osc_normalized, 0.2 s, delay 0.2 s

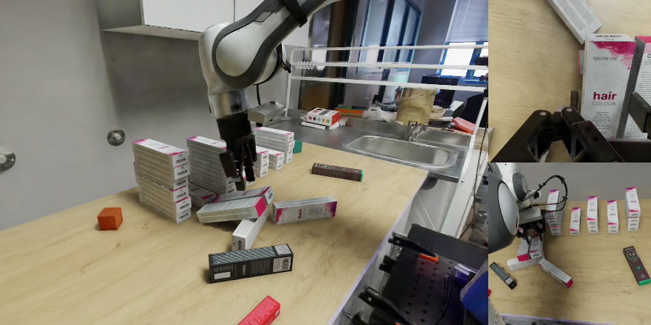R 513 130 95, -22 -7 -97, -28 96 -1, 55. Camera 135 569 365, 62 -70 -35, -75 -66 2

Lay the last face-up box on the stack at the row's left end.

[-0.008, -0.005, -0.041, 0.000, 0.000, 0.000, -0.26]
